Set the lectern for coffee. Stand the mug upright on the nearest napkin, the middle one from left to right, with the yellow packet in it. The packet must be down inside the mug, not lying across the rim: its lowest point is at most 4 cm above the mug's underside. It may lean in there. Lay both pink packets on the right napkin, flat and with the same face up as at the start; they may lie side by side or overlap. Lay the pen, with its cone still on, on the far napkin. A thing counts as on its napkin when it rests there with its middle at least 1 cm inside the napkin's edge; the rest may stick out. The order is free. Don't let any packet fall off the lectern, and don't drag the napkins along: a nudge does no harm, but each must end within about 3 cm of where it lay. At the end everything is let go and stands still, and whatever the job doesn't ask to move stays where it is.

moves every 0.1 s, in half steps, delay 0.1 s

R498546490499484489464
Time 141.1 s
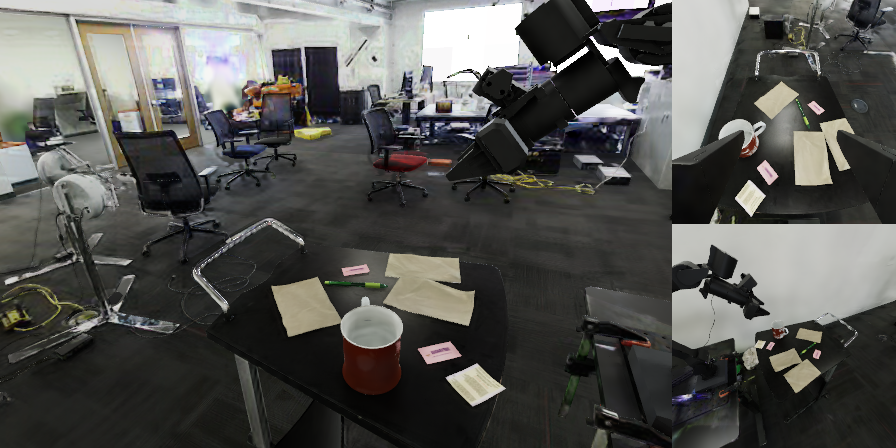C524 R541537378432565534545500589086

R493592481499470480464
R491628471498458472478
R491636468497454470500
R492642469498454469507
R492640469498454469500
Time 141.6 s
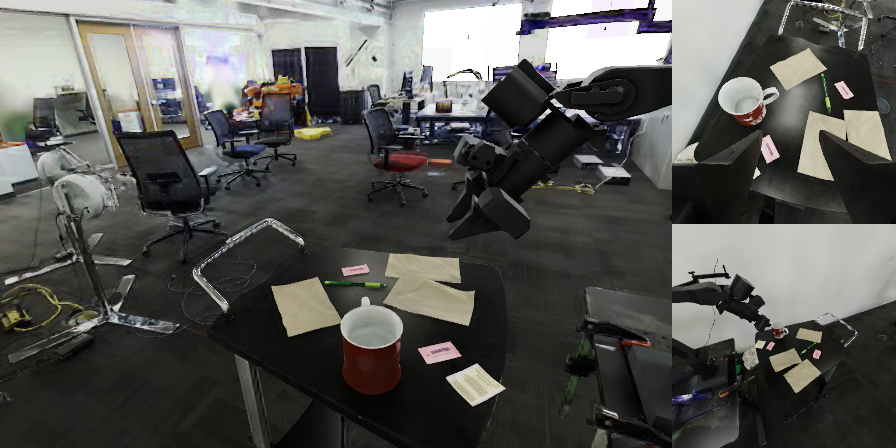C524 R540563373439578514517496598051

R492640469498454469500
R491638471497454470500
R493618475497460476500
R494596479499468480500
R496550486499482489500
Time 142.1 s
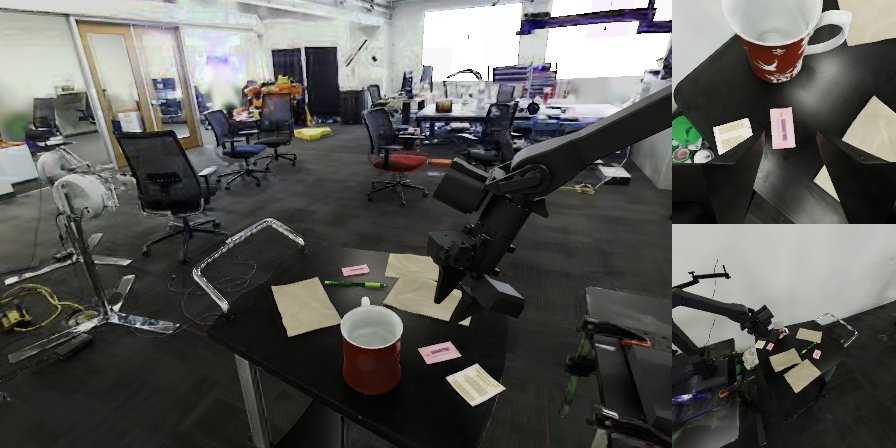C524 R538595366459591492479499598049

R498516493500494497500
hold
hold
hold
hold
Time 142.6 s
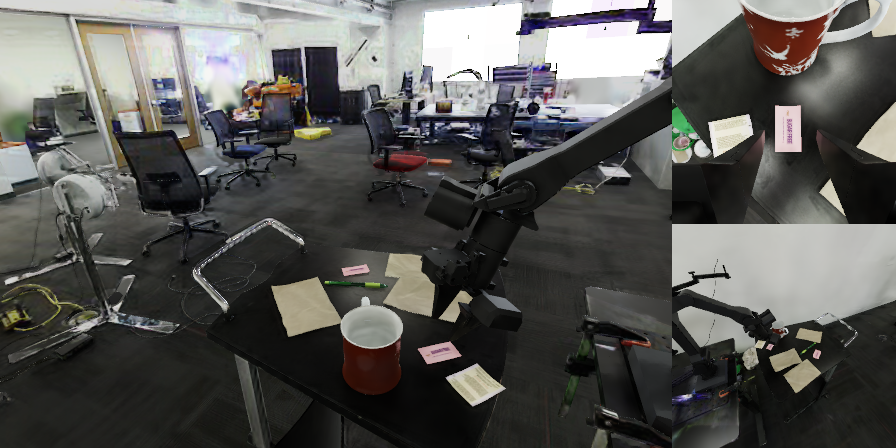C524 R538599365462592490474500597049

R497516500
R494534498
R491546498
R491548498
R496540499
R499530502
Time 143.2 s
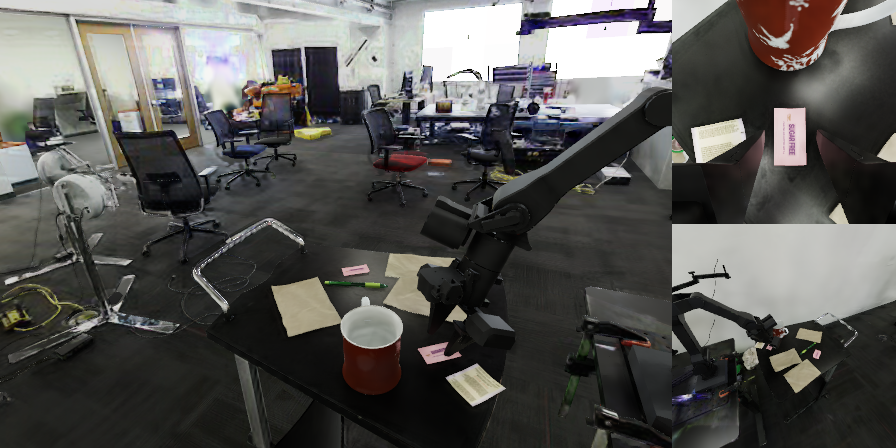C524 R537608364462592490474500596049

R499520502
R500516500
R501510498
hold
hold
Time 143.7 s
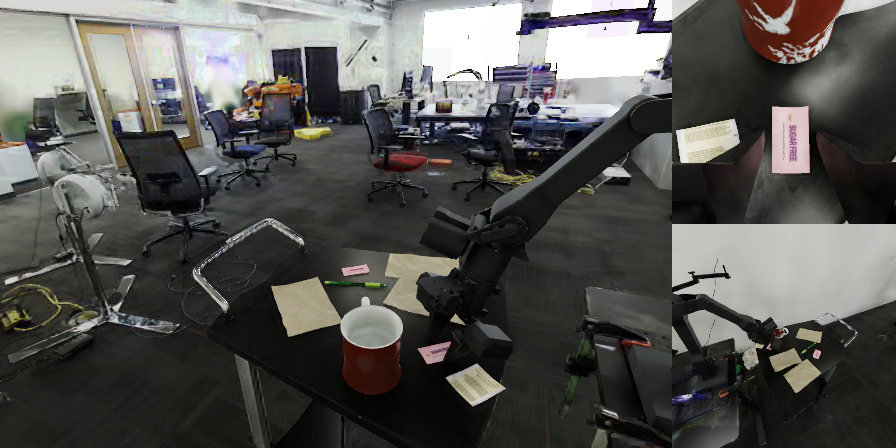C524 R537611364461592490474500597049

R503504500
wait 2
R501504498
R501504498
R500502500498500499482
R500500500500500500482
R500496500500500500491
R496494499
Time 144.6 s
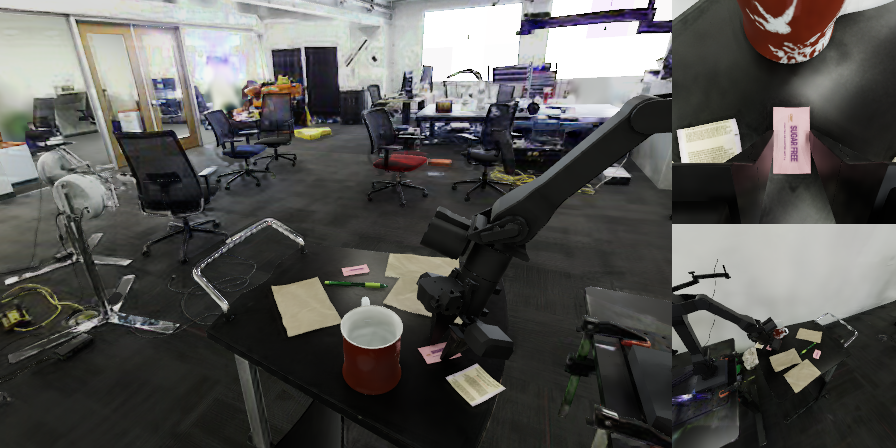C524 R537611364462592490474500597031

R496474502
R500454500
R499446502
R500454500
R500476500
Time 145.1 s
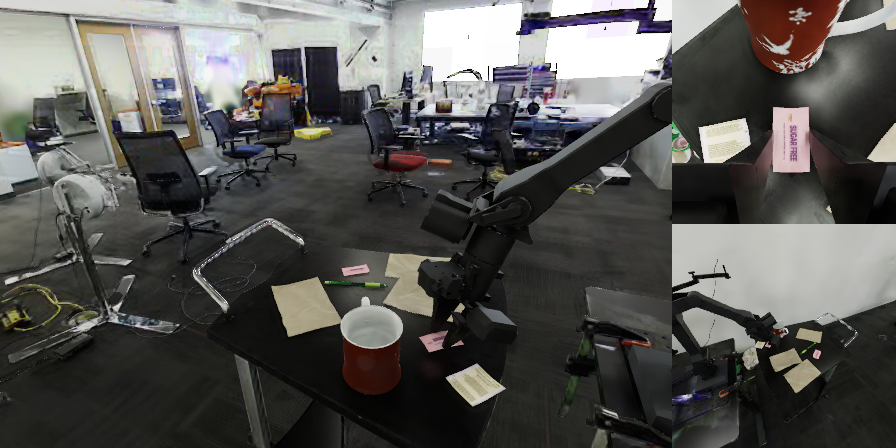C524 R537603364462592489474500597032

R497490500
hold
hold
R510500543501500498500
R521500585503498497500
R530502617502496494500
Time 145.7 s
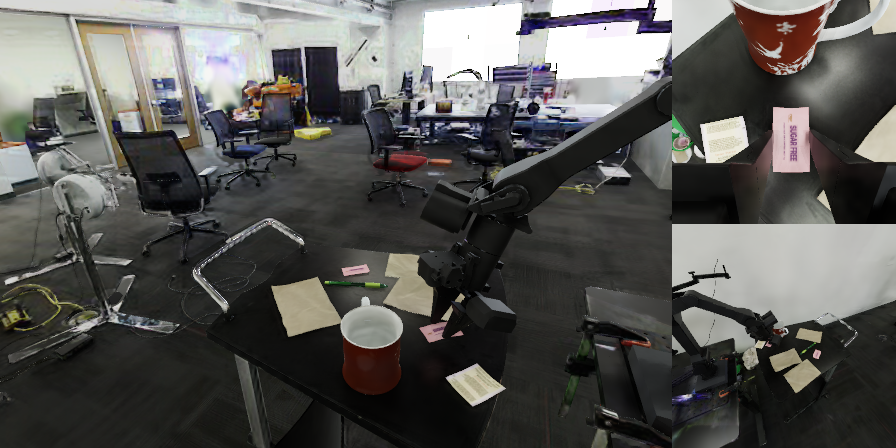C524 R538601369462592490474500597032

R531502626502496494500
R532502630502496494500
R534504628502496494500
R534502628502496494500
R531500628502496494500
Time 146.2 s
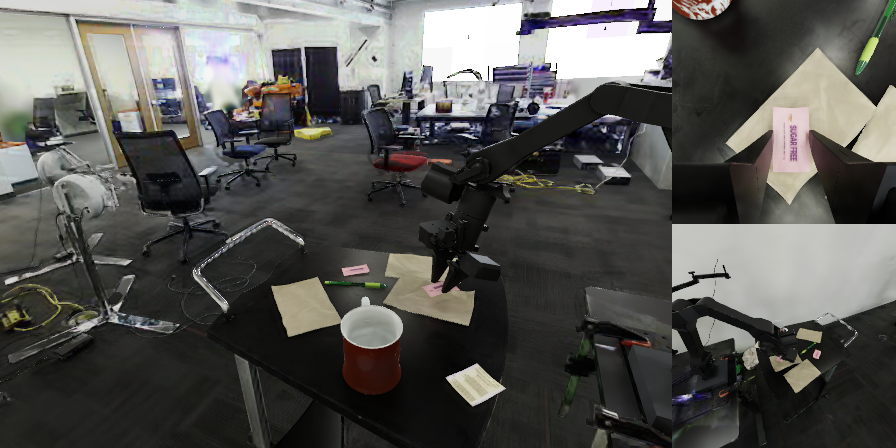C524 R546602400467594490471500596032

R530502623502496494500
R529506616504496495500
R520516587
R515522561503498497500
R506528527
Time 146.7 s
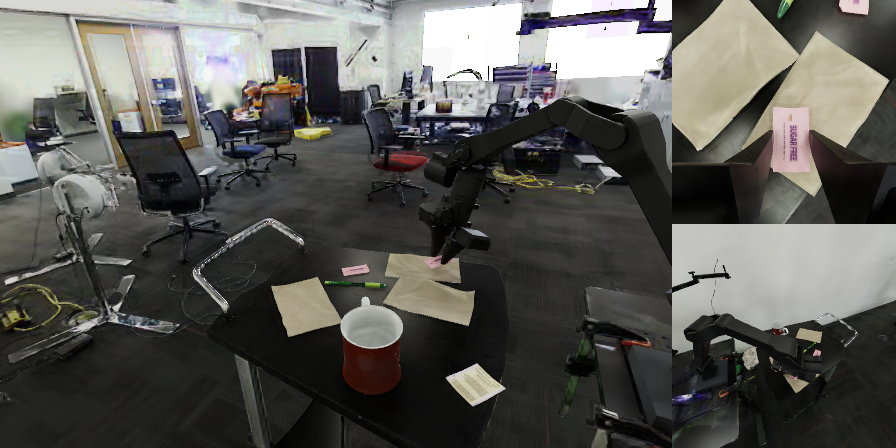C524 R552604427471595490468500595032

R502526510
R500516500
R498508499
hold
hold
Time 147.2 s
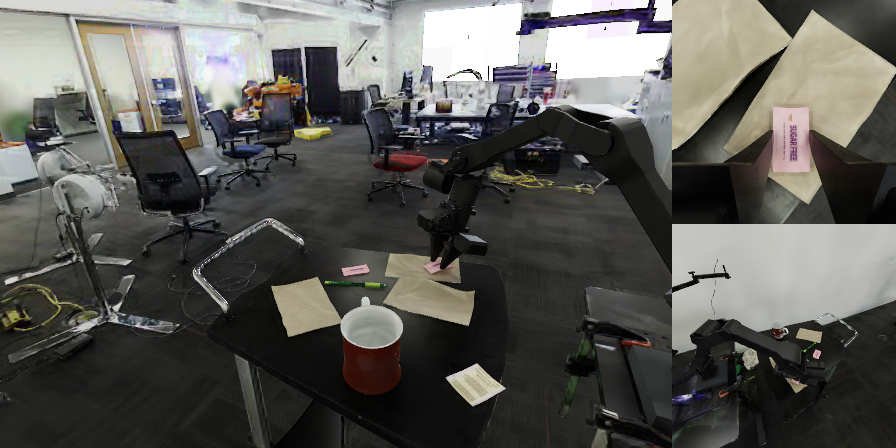C524 R553608429472595490467500595032

R500498500500500500519
R500498500500500500519
R500494500500500500510
R500488500
R462464501499508507500
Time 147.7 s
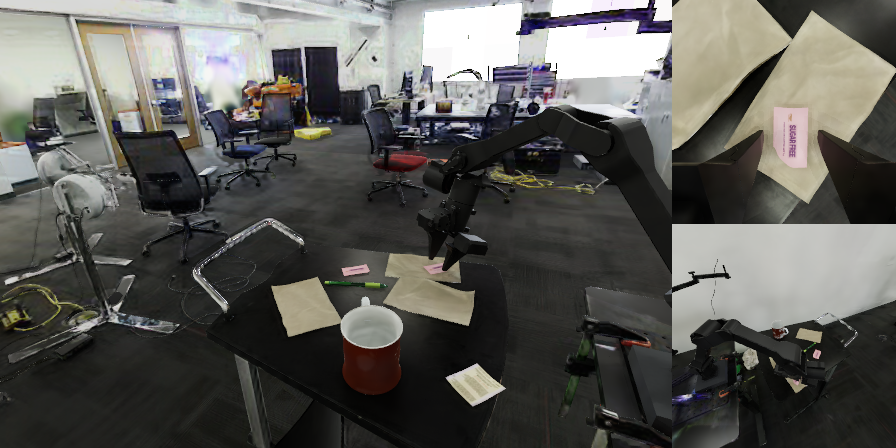C524 R553608429472595490467500595050

R425442503498516514500
R388456506496522520500
R374482507496524523500
R371498507494524524500
R370500505494524524500
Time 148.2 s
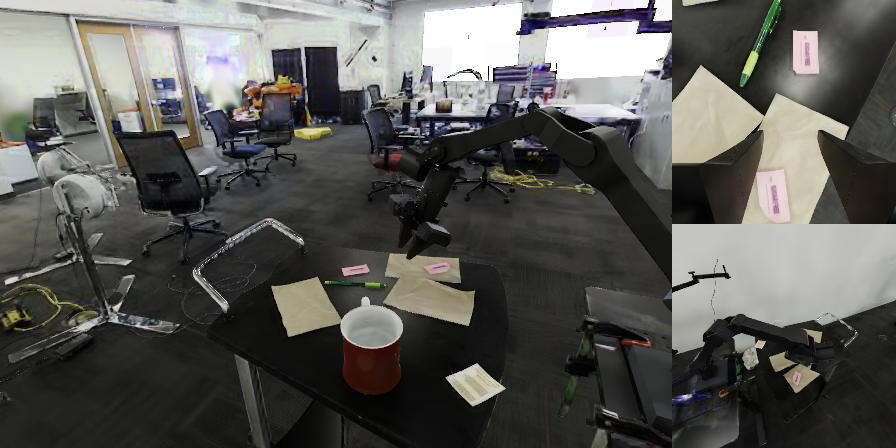C524 R530601430458591494483499598050

R394496505496520520500
R415498505495516514500
R455498503498508509500
R486498501
hold
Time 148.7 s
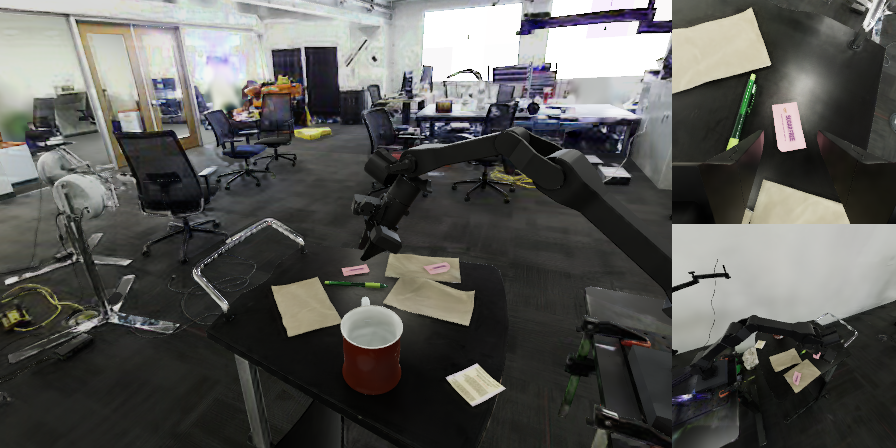C524 R509601431446584498497500600050

hold
hold
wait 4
R494514500
R490528502
R490540499
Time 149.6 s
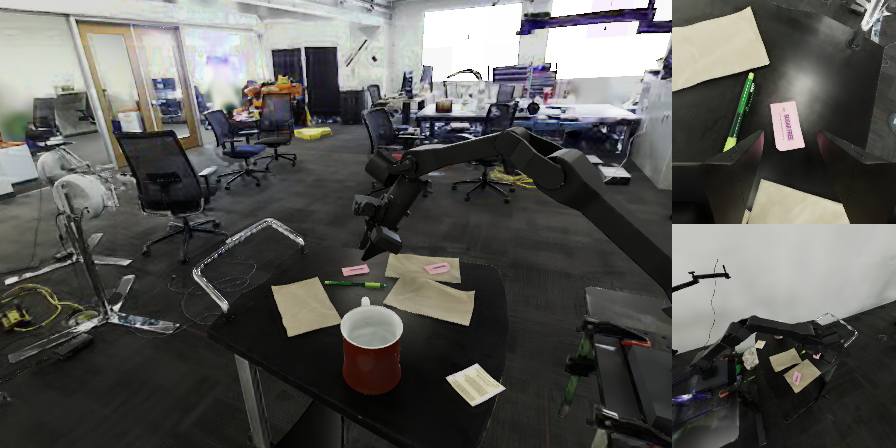C524 R509602432446584498497500600050

R492542501
R494534500
R499526502
R498518499
R498514499
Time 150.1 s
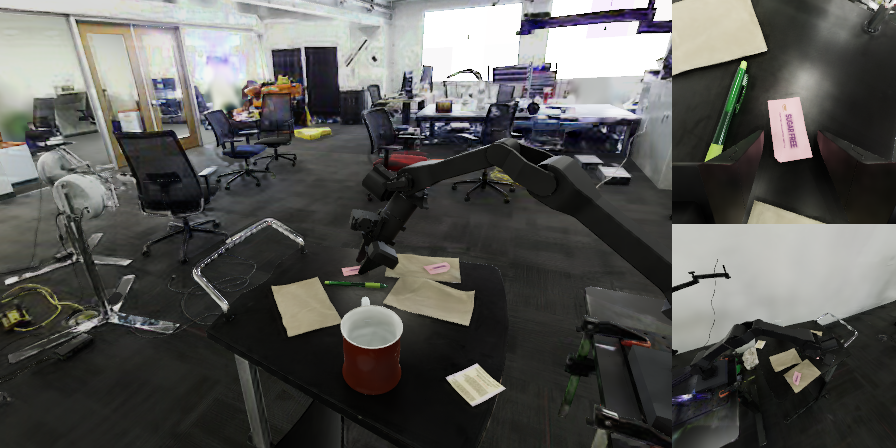C524 R508610431446584498496500600050

R500510497
R501506498
R503506500
R500506500
R501506498
R500504500
R501508498
R501506498
hold
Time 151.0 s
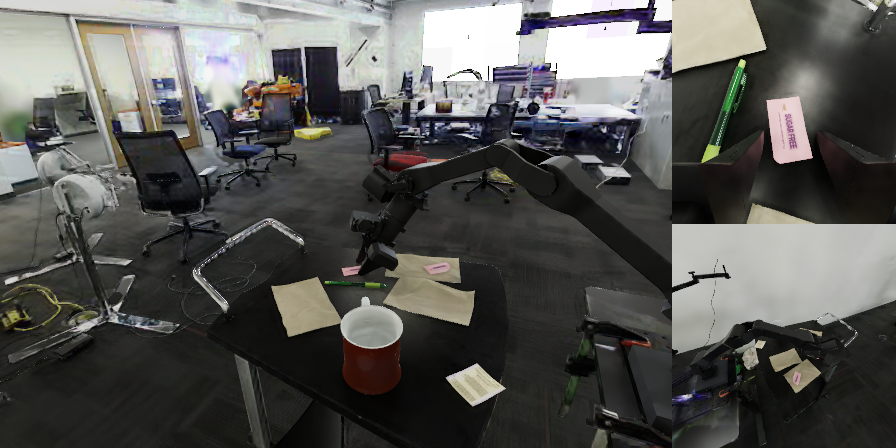C524 R508611432445584498496500600050

R501506498
R503506500
R500504500498500499481
R500504500498500499481
R500504500500500500491
R501504498
R503480497
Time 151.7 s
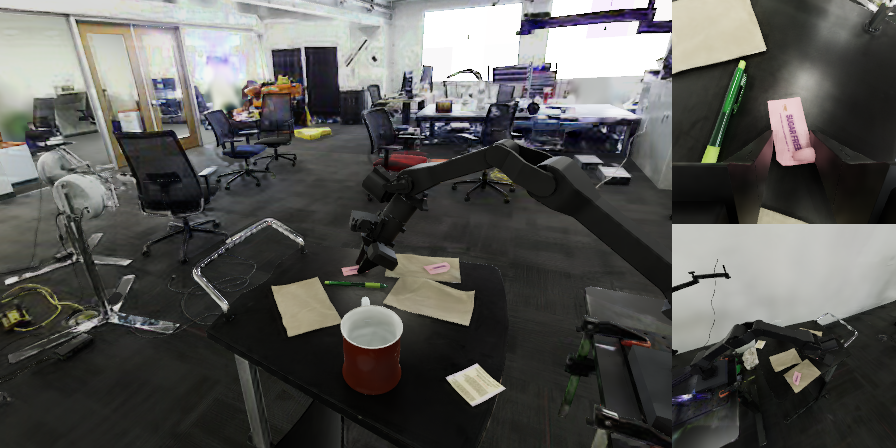C524 R507611432445584498496500600033

R503456497
R501448498
R499444502
R498466499
R497484500
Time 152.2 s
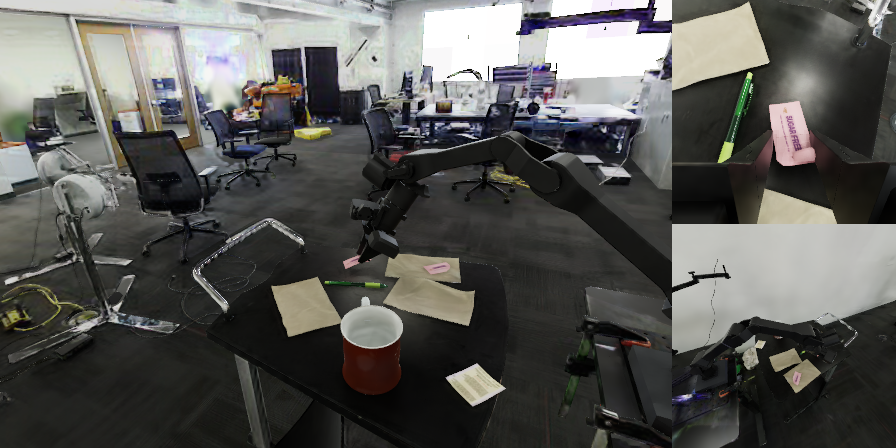C524 R508603431446584498497500600033

R497494500
R497496500
R500494500
R499494502
hold
R499494502
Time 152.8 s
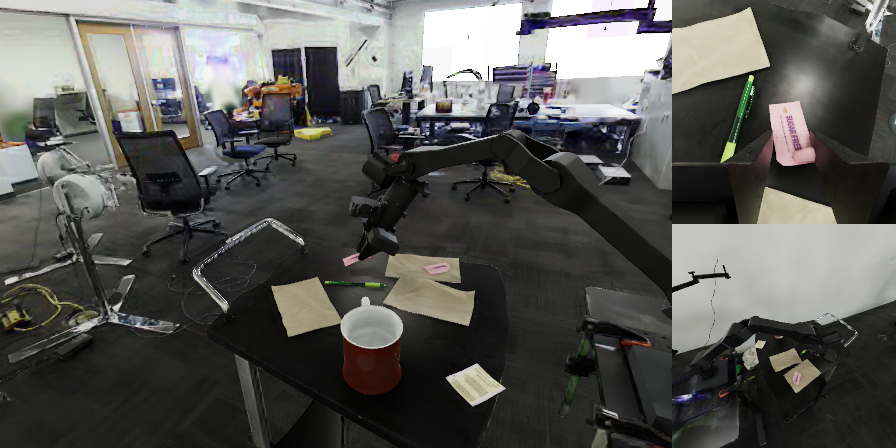C524 R508602431446584498496500600033

hold
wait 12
R543506503500522500500
R583508509499544502500
R611514513497560503500
R619514517497564503500
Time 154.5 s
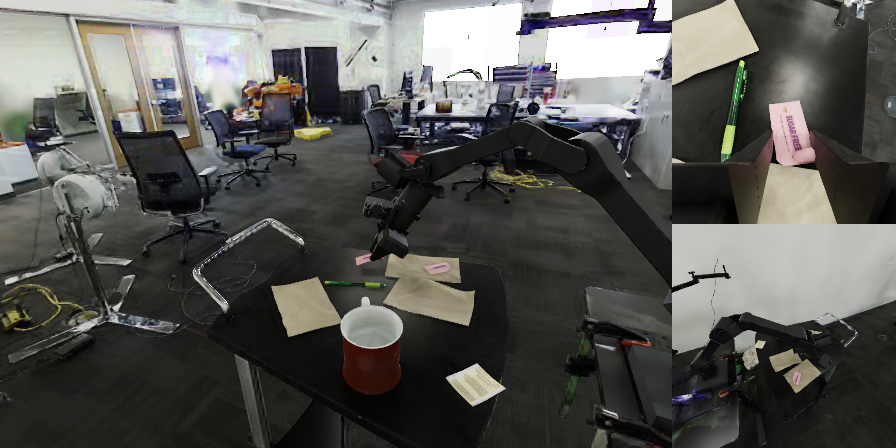C524 R518603432446584508515500599033

R594520508499548502500
R567528506499532502500
R531528504502512501500
R510526501
R502514501
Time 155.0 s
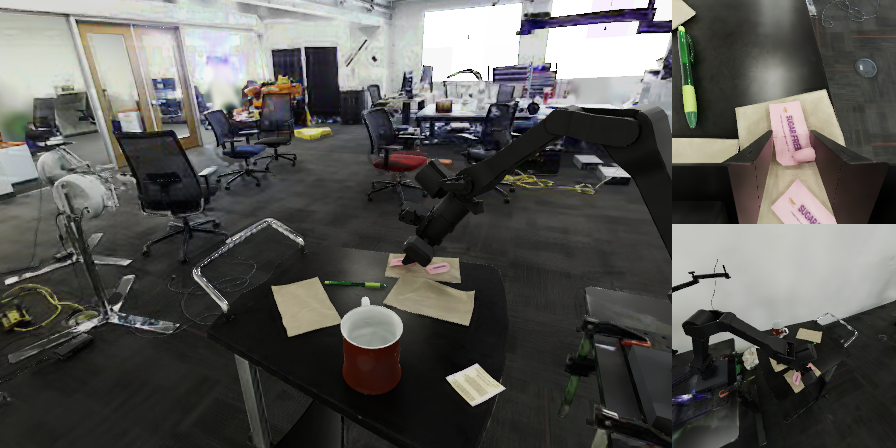C524 R536608434450583524545500589033

R500506500
hold
hold
R500498500500500500511
R500498500500500500511
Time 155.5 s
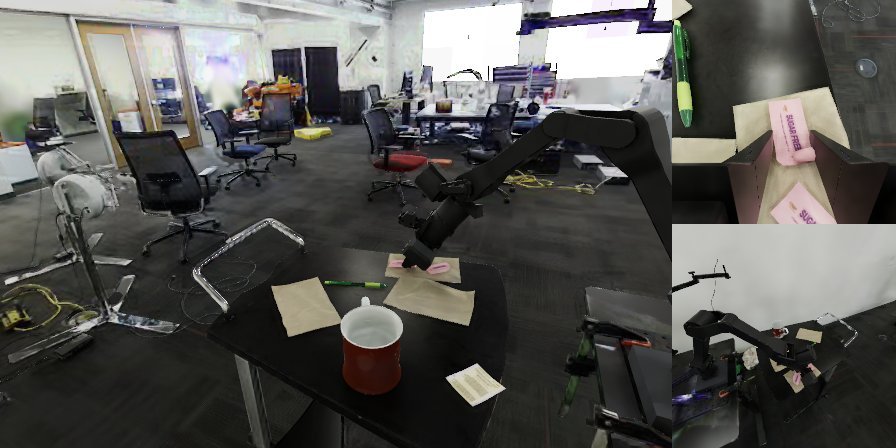C524 R536609434450583524545500590035

R499492502500500500507
R500486500
R462462477503490505500
R423442451505480510500
R389458429505470515500
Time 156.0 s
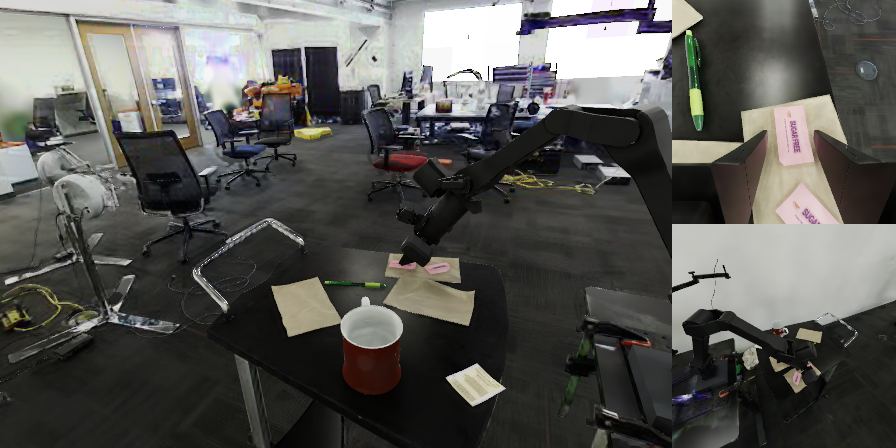C524 R531605432448582523541500591043

R379484423505468515500
R394498433504472514500
R414500446504476511500
R454498473502488507500
R485500492
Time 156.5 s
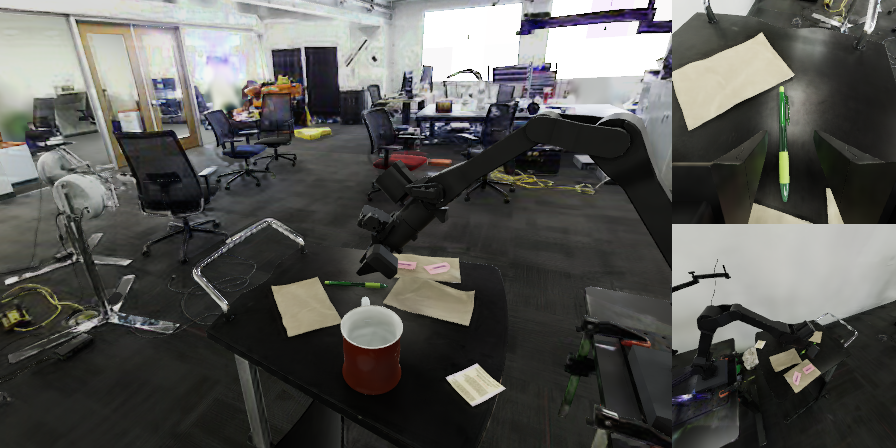C524 R507601416435575512519500598043

hold
hold
hold
hold
R497518497500500500490
R494536498500500500489
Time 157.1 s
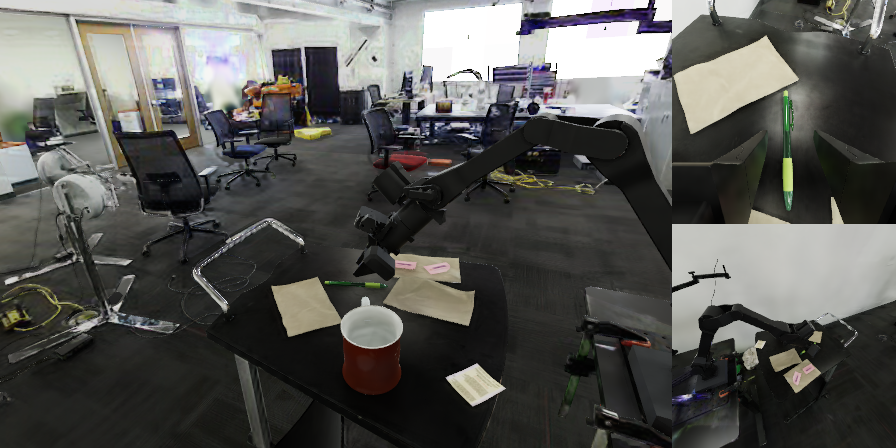C524 R506602416435575512518500598040

R494544498
R497538497500500500505
R499524502
R502520501
R500508500
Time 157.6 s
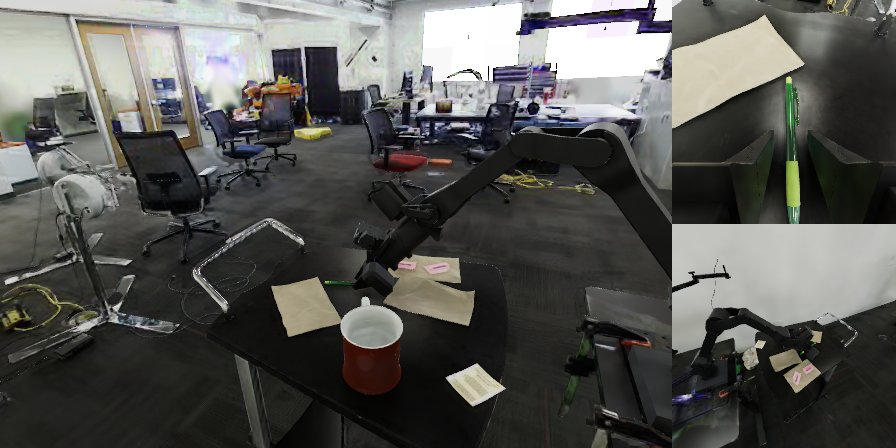C524 R505610415435575512518500598031

hold
hold
hold
R500502500501500498475
R500500497498500499475
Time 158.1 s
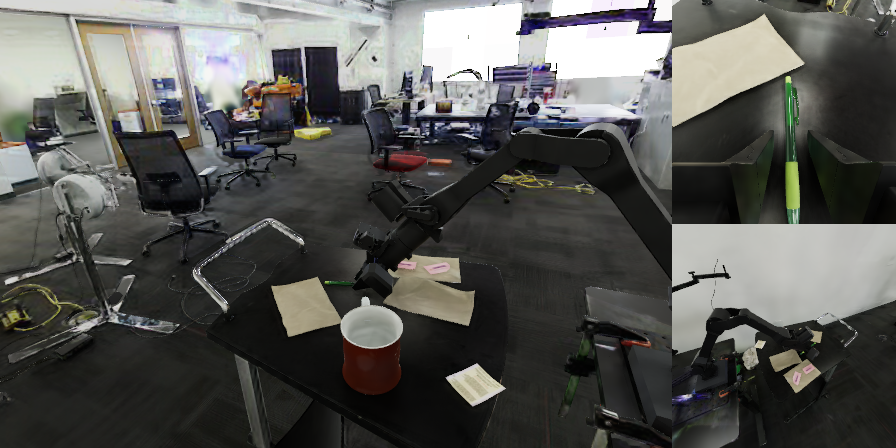C524 R505610415434574512518500598025

R500502500498500499487
hold
R501480498
R501456498
R500450500500500500506
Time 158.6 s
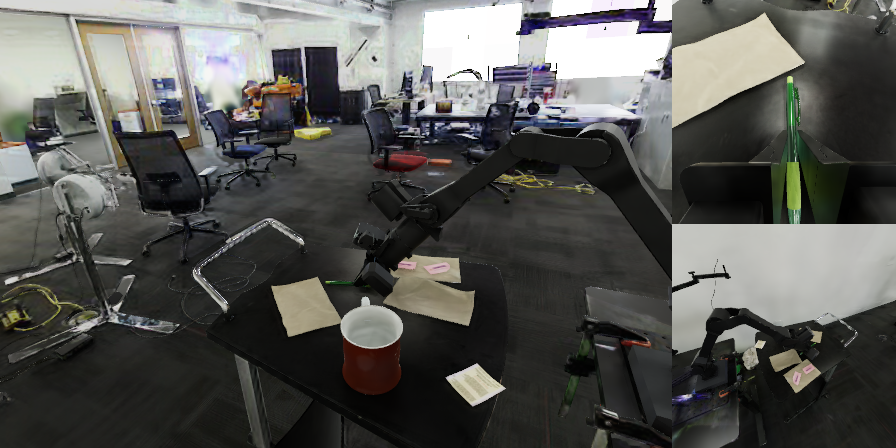C524 R505609415435575512518501598007

R499452502
R499472502
R500488500
R499496502
R499496502
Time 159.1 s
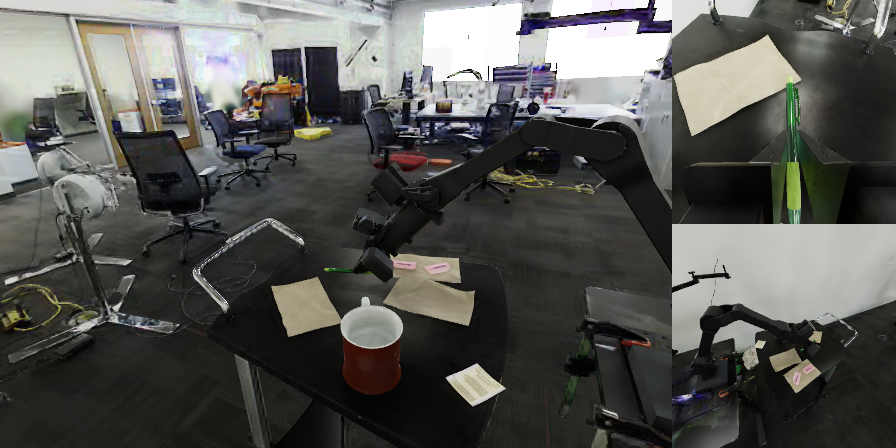C524 R505602415435575512518500598007

R499496502
R498496499
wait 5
R471472485500516500500
R441444470499534502500
R411446453500546503500
R400466447497550503500
R408518451499550502500
R418556457499548502500
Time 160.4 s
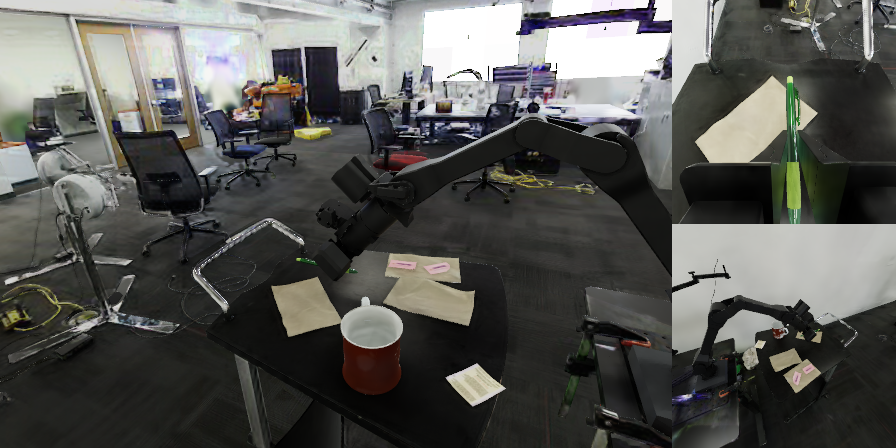C524 R487594406442574532548500588007

R449570476499534502500
R470558489499522502500
R487538499500510500500
R494530498
R498516499
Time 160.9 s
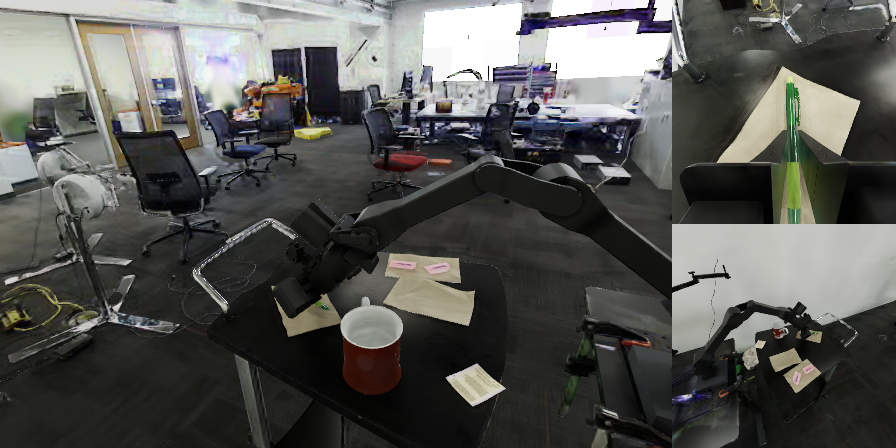C524 R478607401450575544566500575007

R498506499
hold
hold
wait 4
R499498502500500500524
R499498502500500500524
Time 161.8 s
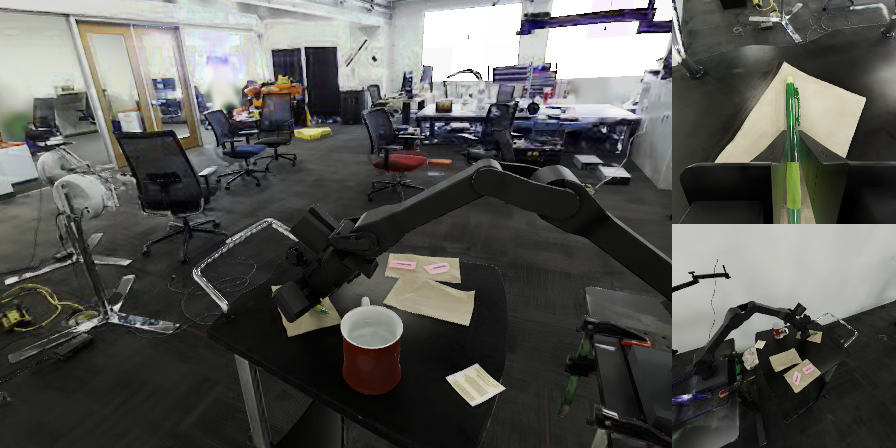C524 R477609401450575544566500575011

R500490500500498500515
R503488500
R510446477497500495500
R520406459495502488500
R530394433493500483500
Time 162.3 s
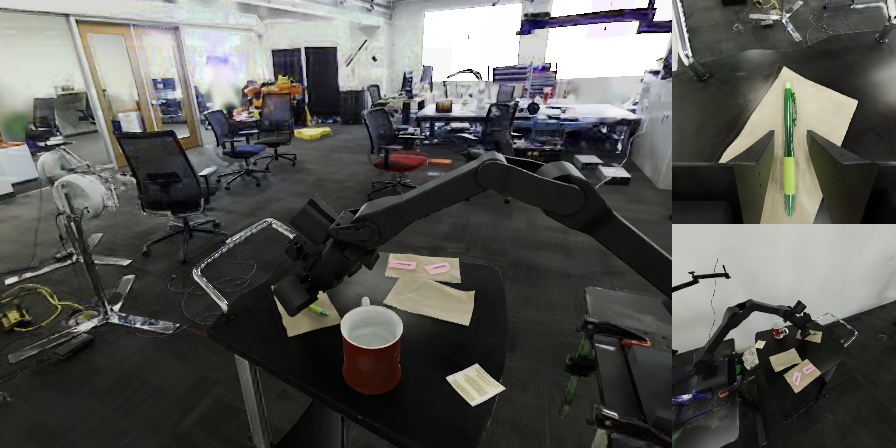C524 R479602399453577543566499575029

R536406423492502482500
R547432408492502479500
R549440399492502479500
R551470390492502479500
R554492385492500479500
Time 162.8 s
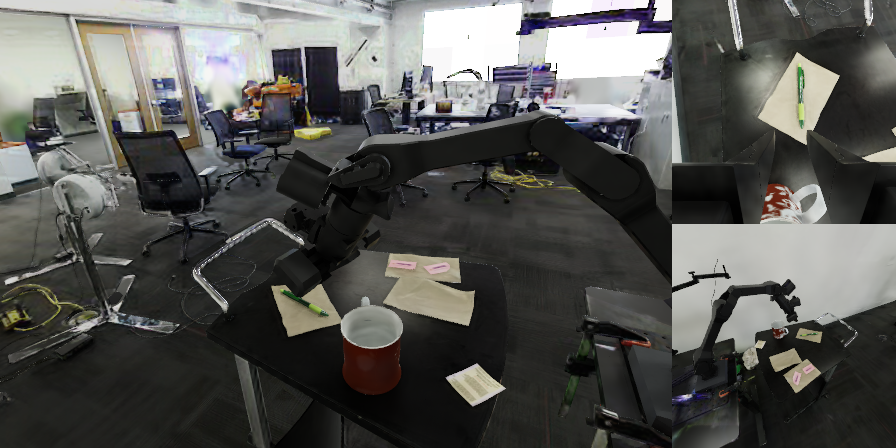C524 R489582377466586539566492575029

R555510383492500479500
R553514382492502479500
R546512402493502483500
R538512424493502486500
R520508462497502492500
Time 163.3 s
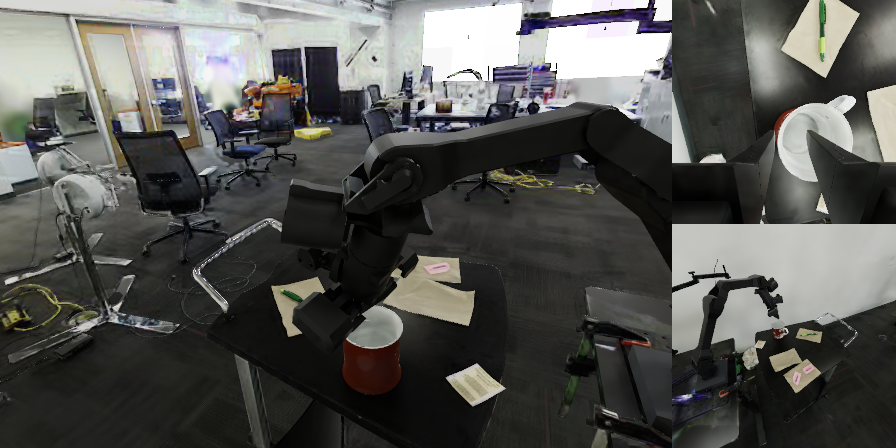C524 R501583350481592534565486575029

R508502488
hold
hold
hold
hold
